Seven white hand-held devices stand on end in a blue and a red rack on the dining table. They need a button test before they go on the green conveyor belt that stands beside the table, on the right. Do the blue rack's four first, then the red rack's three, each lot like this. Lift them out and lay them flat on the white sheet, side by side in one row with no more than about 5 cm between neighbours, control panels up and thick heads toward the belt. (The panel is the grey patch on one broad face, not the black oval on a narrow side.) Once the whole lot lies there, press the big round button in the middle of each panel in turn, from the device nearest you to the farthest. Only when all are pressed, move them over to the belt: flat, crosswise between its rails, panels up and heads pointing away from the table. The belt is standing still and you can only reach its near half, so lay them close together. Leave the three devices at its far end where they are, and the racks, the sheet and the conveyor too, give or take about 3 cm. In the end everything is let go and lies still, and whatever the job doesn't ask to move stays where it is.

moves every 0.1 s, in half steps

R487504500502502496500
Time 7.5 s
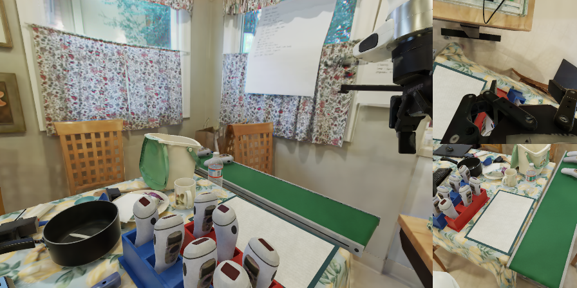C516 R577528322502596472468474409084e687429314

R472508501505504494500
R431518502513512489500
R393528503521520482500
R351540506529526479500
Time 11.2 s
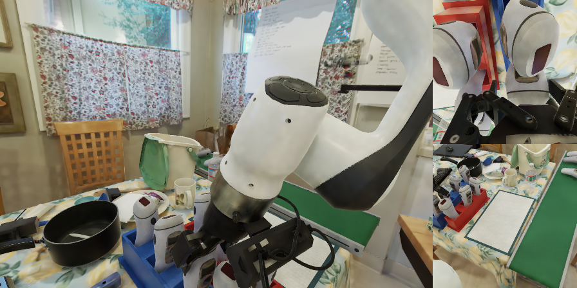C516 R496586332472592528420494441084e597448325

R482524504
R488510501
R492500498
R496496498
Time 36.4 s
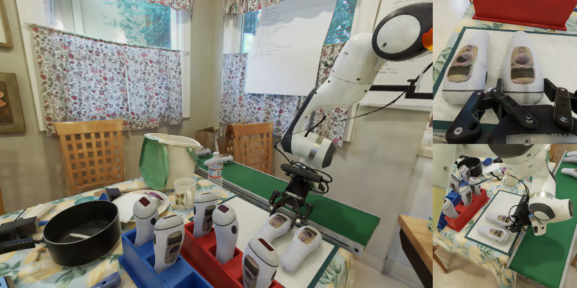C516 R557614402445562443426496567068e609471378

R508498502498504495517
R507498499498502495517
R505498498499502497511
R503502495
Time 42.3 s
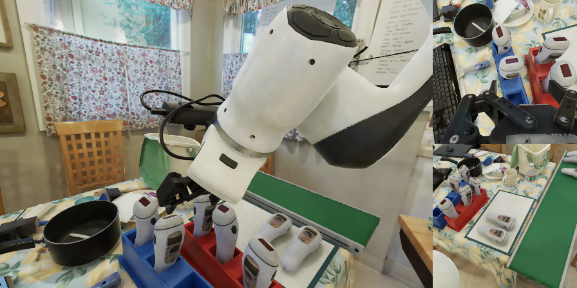C516 R488563340461580545584510554084e605441318

R450590526516484499500
R454568519511490501500
R460538511505494503500
R468518506503496504500
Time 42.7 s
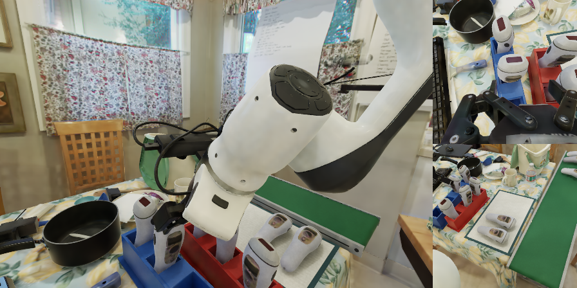C516 R485573343460579547581506558084e598448316

R473506504
R478502504
R480504503
R483506502
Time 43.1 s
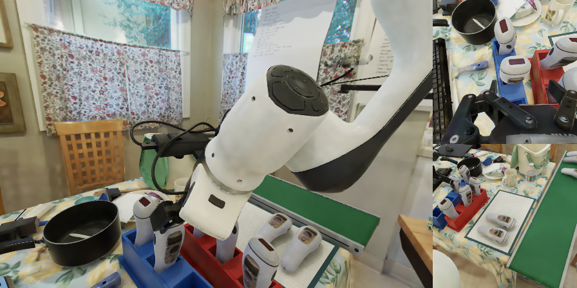C516 R484572343459578547581507559084e597449316

R485508503
R489508503
R493506501
R496502500
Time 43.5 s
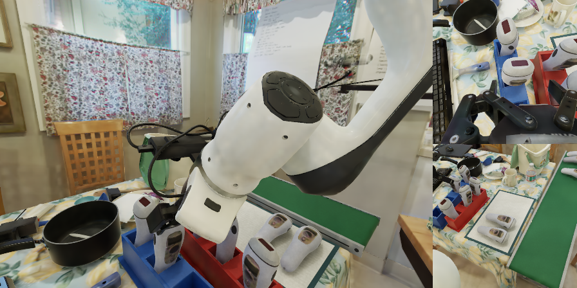C516 R482574343458578547580507559084e596450316

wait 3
R504498500
R504498500
R504498500
R504498500
R504498500
R504498500
R504498500
R504498500
R504498500
R504498500
R504498500
R504498500
R497508505
R490520511
R477538522
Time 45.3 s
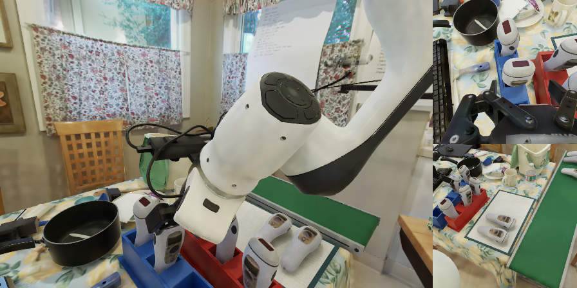C516 R482574344458578547580507559084e595451316

R465558533
R455570539
R447576540
R449566532
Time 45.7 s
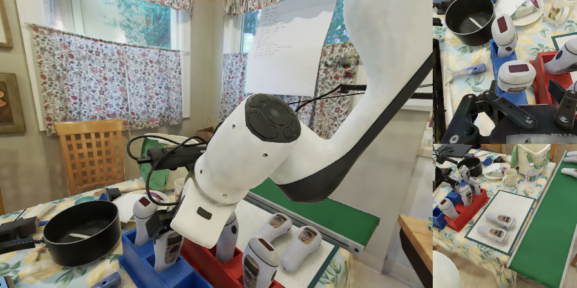C516 R480581349460578547581507558084e591455318

R452554522
R460536513
R467524507
R473516504
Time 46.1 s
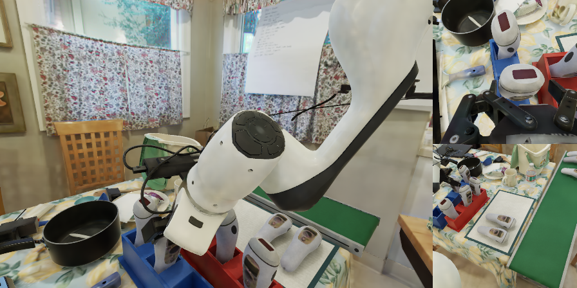C516 R477585351459578547581507559084e588460318

R478512502
R483512502501500503460
R487510502501500503460
R493508501499500502460
